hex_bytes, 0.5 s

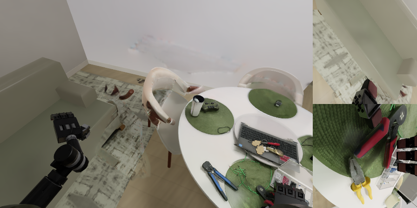R 588 877 166, -21 59 78, 97 4 24, 87, tips -31 89 162, 3 179 202, 0 205 179, 0 224 149. L -486 760 497, 19 64 74, 98 -8 -19, 122, tips -34 -91 164, 69 -223 214, 66 -250 188, 62 -267 155. Base. Camera 899, 0 71 71, 100 -1 0

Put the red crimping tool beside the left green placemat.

7DA8328197D09A681D6DD7EF7FB7FD75977A78E71F7007336EC6DB72B800800800800800800000800800800800800800800800800800800800800800800
